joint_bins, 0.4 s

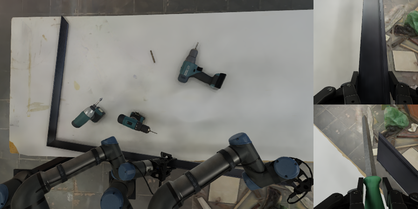R joints -151 -131 -64 -58 60 71, 170 -1150 192, -31 -46 -83, -70 70 -13, 30. L joints -156 -143 -71 -13 69 19, 165 -616 88, -6 -73 -68, -100 8 0, 45. Camera 483 -608 1199, 0 8 -100, 0 -100 -8

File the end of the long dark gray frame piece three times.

150 154 109 108 122 153 0 128 128 128 128 128 128 16
